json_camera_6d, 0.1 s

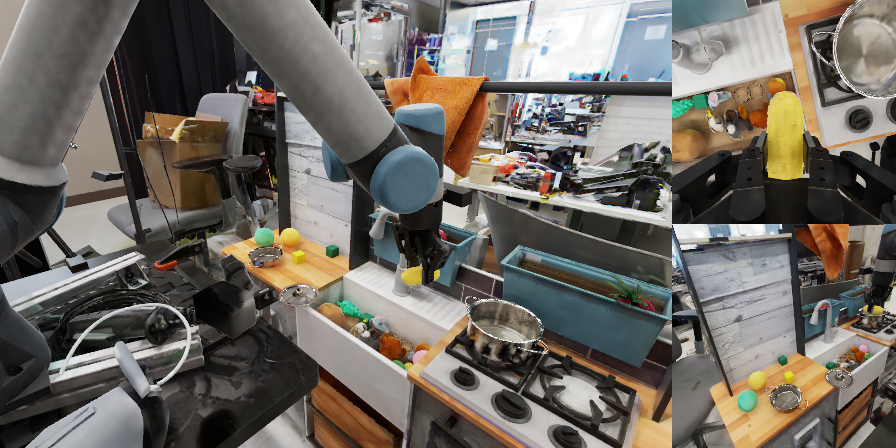R 161 91 658, 11 89 44, 52 33 -79, 29. Camera 504, 0 -92 -38
{"arm": {"position": [0.161, 0.091, 0.658], "rotation": [0.848, -0.312, 0.428, 0.519, 0.326, -0.790], "gripper": 0.029}}

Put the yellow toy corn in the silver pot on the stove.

{"arm": {"position": [0.191, 0.103, 0.622], "rotation": [0.857, -0.293, 0.424, 0.507, 0.333, -0.795], "gripper": 0.000}}
